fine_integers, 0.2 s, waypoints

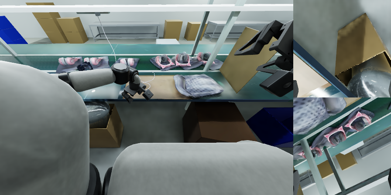R 339 -253 427, 75 8 -65, 27 87 41, 89. L 454 136 146, 8 11 -99, -82 58 0, 89. Base. Camera 65 62 551, 69 0 -72, 0 -100 0
33938,-25300,42725,5402,22419,3532,8923,45403,13591,14644,-13898,26841,956,8892,0,0,0

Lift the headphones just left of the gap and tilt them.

36464,-25741,41488,5334,23040,5272,8923,45405,13589,14645,-13790,26967,857,8892,0,0,-1
